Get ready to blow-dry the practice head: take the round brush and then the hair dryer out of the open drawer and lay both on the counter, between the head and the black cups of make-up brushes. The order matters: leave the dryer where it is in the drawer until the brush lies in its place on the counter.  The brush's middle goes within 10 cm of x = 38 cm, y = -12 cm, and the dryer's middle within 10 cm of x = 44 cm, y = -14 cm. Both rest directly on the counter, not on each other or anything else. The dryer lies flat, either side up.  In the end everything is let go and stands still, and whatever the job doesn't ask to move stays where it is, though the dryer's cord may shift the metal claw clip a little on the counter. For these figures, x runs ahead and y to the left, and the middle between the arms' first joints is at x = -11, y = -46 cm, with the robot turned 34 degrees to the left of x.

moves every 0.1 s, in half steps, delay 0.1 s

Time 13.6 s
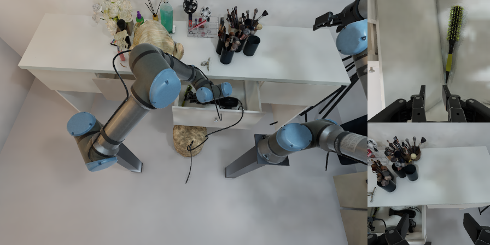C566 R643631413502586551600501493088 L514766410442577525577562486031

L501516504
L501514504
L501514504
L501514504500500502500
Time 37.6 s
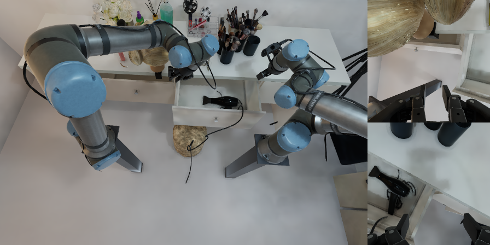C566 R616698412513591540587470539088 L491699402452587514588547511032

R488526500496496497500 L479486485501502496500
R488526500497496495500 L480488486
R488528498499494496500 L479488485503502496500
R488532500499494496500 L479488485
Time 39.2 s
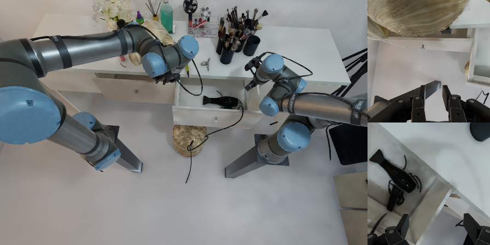C566 R608719412517592536578465552088 L476690392460590520592539509032

R490524498498496498500 L486492491
R490526498498496498500 L488492491500502498500
R490526500496494497500 L489494492
R486532499497492495500 L488492491
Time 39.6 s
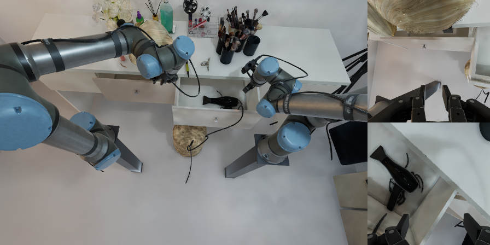C566 R605724411518592535575464556088 L473688389462590521592538508032

R488530500497494495500 L488494491502500498500
R488530500497494495500 L486494491
R488530500496494497500 L488494491
R486530499496494497500 L489492492500502498500
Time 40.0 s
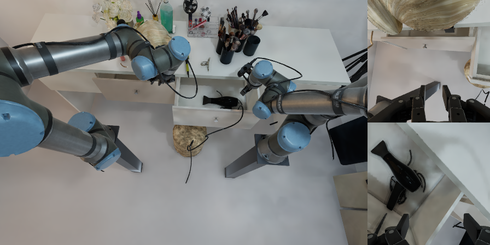C566 R603730412519592534572463559088 L471687388463590522593536508032

R490526498496496497500 L489494492
R490526500496494497500 L495498495
R487526501496494497500
R485530501497492495500
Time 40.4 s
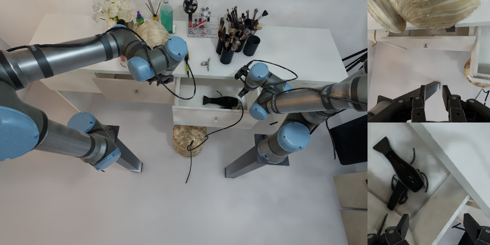C566 R601735412519592533569463563088 L469685387464591522593535507032

R487530501497494495500
R487530503496494497500
R487530503496494497500
R485530503496494497500
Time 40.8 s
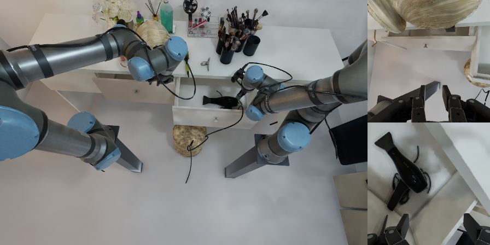C566 R599740412520593532565463566088 L469686387464591522593535507032

R487524501496494497500
R489524504496494497500
R487526503496494497500
R487530505497494495500
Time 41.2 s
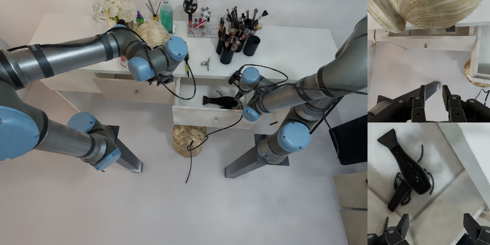C566 R597745412521593531562463569088 L469686387464590522593536507032

R485530503495492497500
R487530505495492497500
R487530505495492497500
R487530505497494495500
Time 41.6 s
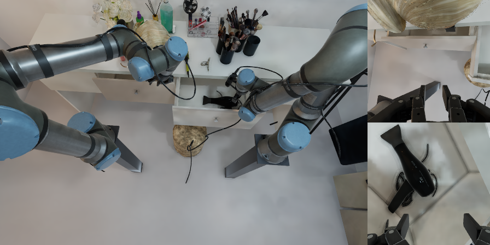C566 R595751413522593529557464573088 L469686387464590522593536507032

R489524504496494497500
R489524504496494497500
R489526504496492497500
R487532503497492495500
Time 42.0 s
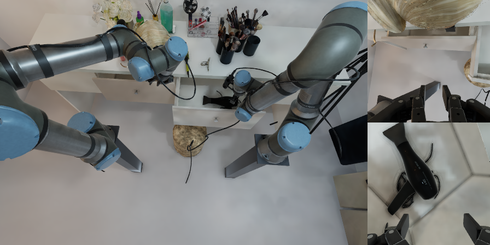C566 R593755414523593528554464576088 L469686387464590522593536507032

R487530503497490495500
R487530505497492495500
R489528506496492497500
R489528506496492497500
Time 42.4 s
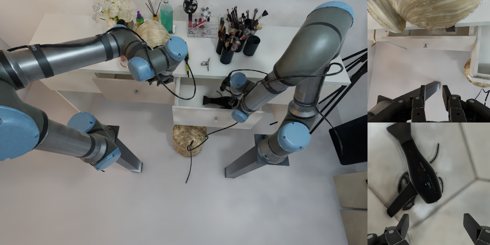C566 R591761414524593527548464580088 L469686387464590522593536507032

R491522504496494497500
R491520502496494497500
R491518502496494497500
R492518500496494497500
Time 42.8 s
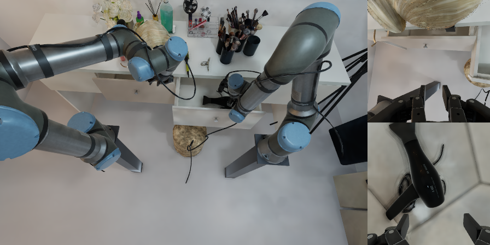C566 R590765415525593526544465583088 L469686387464590522593536507032

R491516502498494498500
R492516500
R493514503498496500500
R496512501498496500500
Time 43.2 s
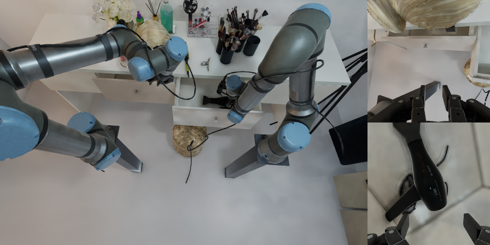C566 R588768415525593526541465584088 L469686387464590522593536507032

R496510501496496499500
R496512501498496498500
R496510501
R496510501
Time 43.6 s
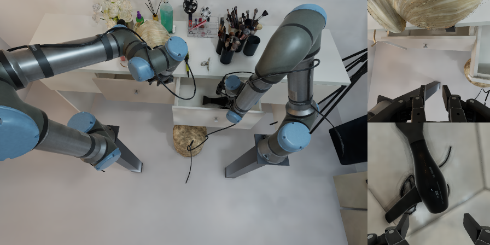C566 R588770416525593525539466586088 L469686387464590522593536507032

R496506501498498500500
R496508501
R498506500
R498506500500498500500
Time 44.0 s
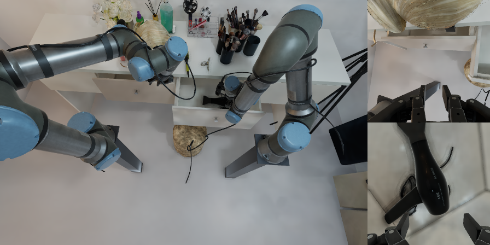C566 R587771416525593525537467587088 L469686387464590522593536507032

R496506501
R496506501498496498500
R498506502
R498506502
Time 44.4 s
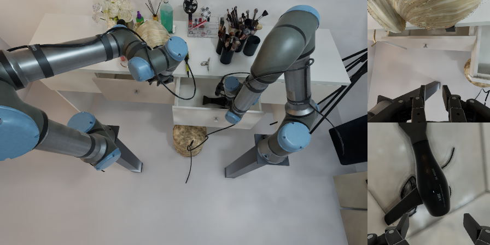C566 R587772416525593525536467587088 L469686387464590522593536507032

R498506500
R498506502
R496506501500498500500
R498506502
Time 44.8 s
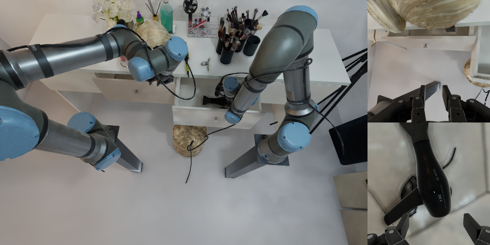C566 R587773416526593525535467588088 L469686387464590522593536507032

R498504502
hold
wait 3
R494510501496494497500
R489522504495490495500
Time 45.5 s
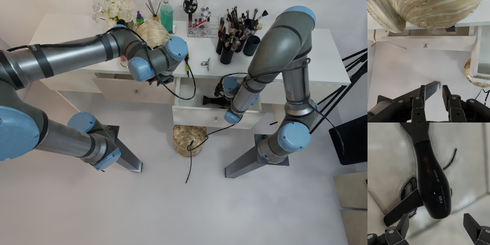C566 R586774416526593525534467588088 L469686387464590522593536507032

R487530505493488494500
R487530505493488494500
R489520502495492497500
R491522502495494497500
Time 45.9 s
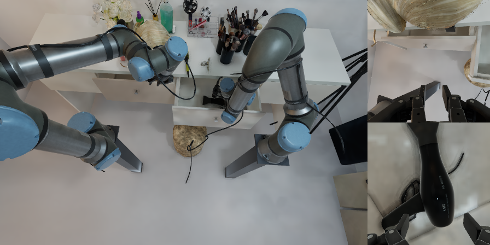C566 R584778417527593524528469591088 L469686387464590522593536507032

R491524502496496497500
R489532506495494497500
R489530504495494497500
R487530505495494497500
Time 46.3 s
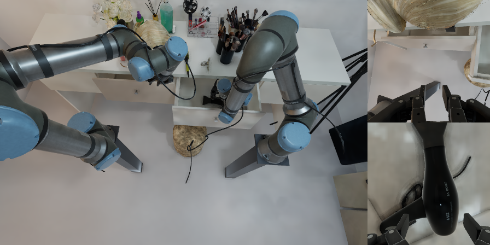C566 R583782418528593522523471593088 L469686387464590522593536507032

R489530504493494496500
R491524502495494497500
R490518508492496498500
R487516514492496498500
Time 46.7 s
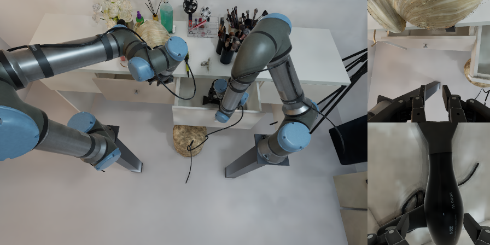C566 R580788419529594520519474595088 L469686387464590522593536507032

R484518519490496498500
R486520518490494498500
R487518516490496498500
R487516514492496498500
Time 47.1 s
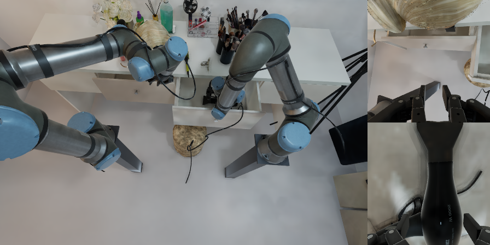C566 R577791422530594515516480597088 L469686387464590522593536507032

R492514511494498499500
R496516509494498499500
R500516508
R498516508496498499500
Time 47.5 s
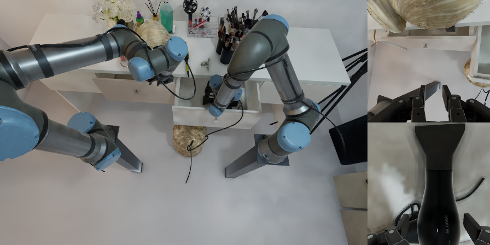C566 R576794425530595512514483598088 L469686387464590522593536507032

R499512506
R498512508496500499500
R501510506
R499510506496500499500
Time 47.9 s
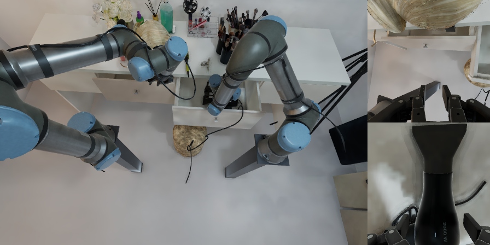C566 R576796426531595510513485598088 L469686387464590522593536507032

R500508502
R500508500
R502508500
R502508500
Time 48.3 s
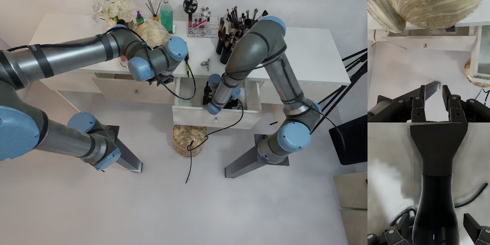C566 R576798427531595509513486598088 L469686387464590522593536507032

R502506500
R502506500
R502506500
R502506502
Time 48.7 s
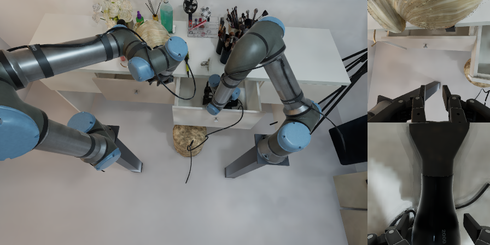C566 R576799427531595509513486598088 L469686387464590522593536507032

R500506500
R500506500
R502506500
R502506502
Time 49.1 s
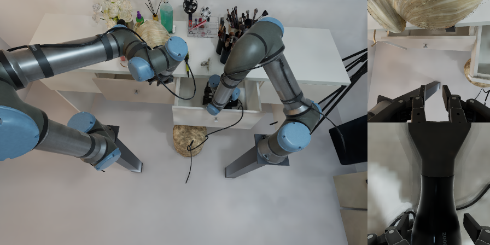C566 R576800427531595509513486598088 L469686387464590522593536507032

R502506502
R500506500
R500504500
R500504500
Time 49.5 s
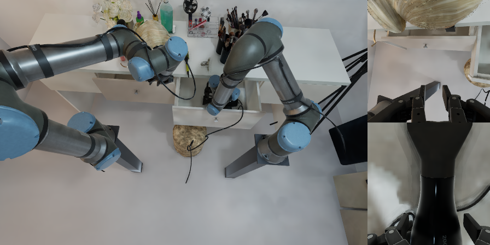C566 R577801427531595509513486598088 L469686387464590522593536507032

R500502500498500500460
R500500500498500500460
R500500500498500500460
R500500500500500500460
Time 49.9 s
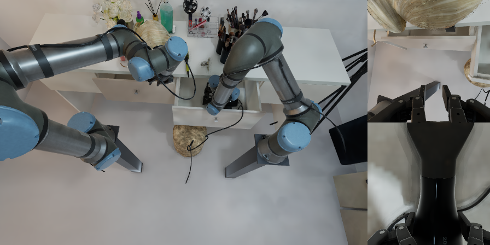C566 R577801427531595509513487598070 L469686387464590522593536507032

R500500500500500500460
R500500500500500500460
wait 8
R498482508502494500490
R499466514502488498490
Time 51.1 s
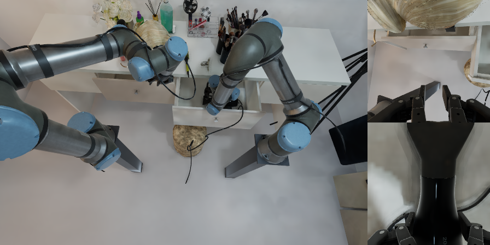C566 R577801427531595509513487598071 L469686387464590522593536507032

R495462523511476496490
R490474527518470493490
R481466521531476498490
R480452510536488503490
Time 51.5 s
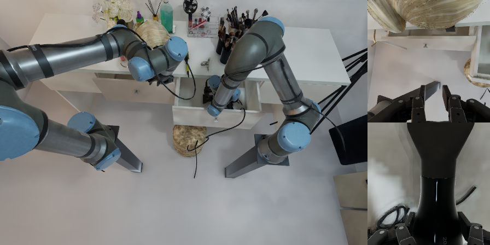C566 R575795431531593521498479598071 L469686387464590522593536507032

R478436497541502510490
R477430495540508514490
R476426489539512520490
R474424486536512522490
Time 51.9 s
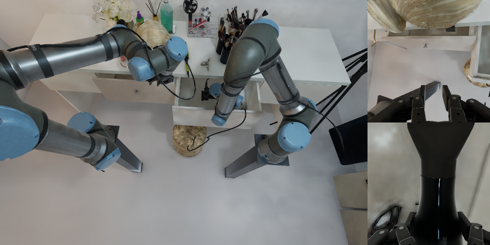C566 R572784431526587543501455590071 L469686387464590522593536507032

R473418482536510522490
R473414482536508522490
R473406480534506521490
R472402478532504521490
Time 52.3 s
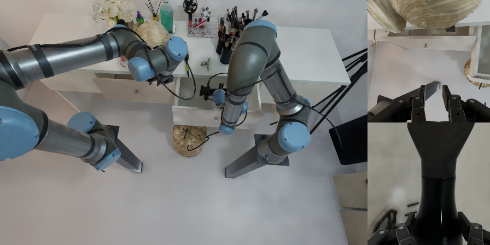C566 R567769427518578560513437577071 L469686387464590522593536507032

R474400478529502516490
R476402479526502512490
R477396483523504509490
R475392485518504510490
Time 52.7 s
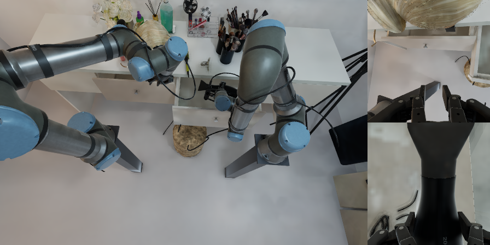C566 R563751423512567573521426564071 L469686387464590522593536507032

R475388495512506511490
R473388505503508513490
R468390526490512516490
R467396540481514523490
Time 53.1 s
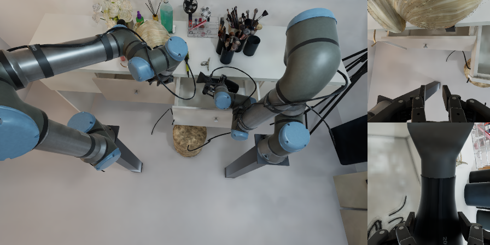C566 R558731423511564576529424559071 L469686387464590522593536507032

R469414559473516523490
R472430566469516522490
R480458557474512515490
R486474540483508511490
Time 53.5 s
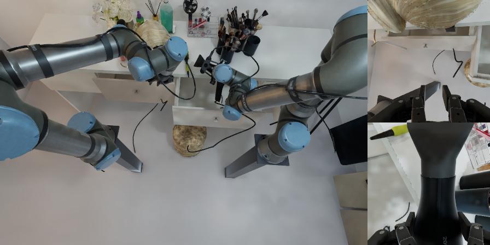C566 R553716433508577564545440566071 L469686387464590522593536507032

R490488527488506508490
R490488529488506508490
R492488529488506508490
R492490527489506506490
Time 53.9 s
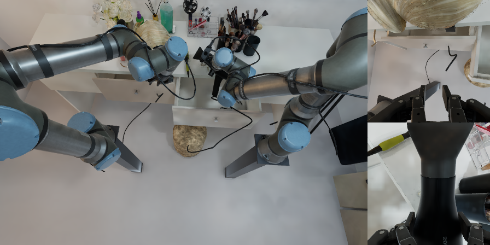C566 R551713439507582556551449569071 L469686387464590522593536507032

R488490528489506504490
R488492528489504504490
R486492530489504504490
R488492528489504506490
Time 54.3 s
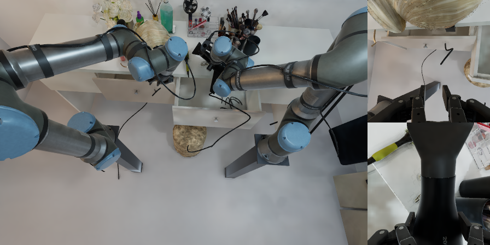C566 R549712444506586550554455571071 L469686387464590522593536507032

R486492530489506504490
R488494530489506504490
R489494524491504502490
R489496522491504502490
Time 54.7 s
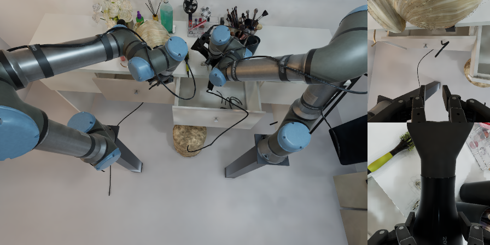C566 R547710449505590543558462572071 L469686387464590522593536507032

R487496524489502502490
R482496529489504502490
R482496529489504502490
R482498527490504500490
